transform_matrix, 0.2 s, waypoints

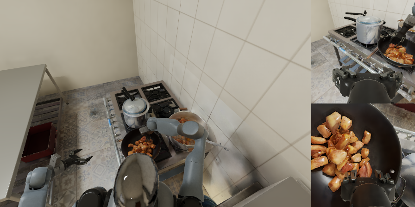R 536 78 75, 12 28 -95, 81 53 26, 58. L 297 440 235, 74 -33 -59, -40 -92 0, 103. Camera -97 -58 1174, 70 4 -71, 8 -100 2
right matrix: -0.572 0.812 0.117 0.536 0.803 0.525 0.283 0.078 0.168 0.256 -0.952 0.075; gripper: 0.058
left matrix: 0.538 -0.401 0.742 0.297 -0.234 -0.916 -0.326 0.440 0.810 0.002 -0.586 0.235; gripper: 0.103

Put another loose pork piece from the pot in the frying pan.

right matrix: -0.573 0.811 0.115 0.536 0.802 0.527 0.282 0.074 0.169 0.254 -0.952 0.087; gripper: 0.059
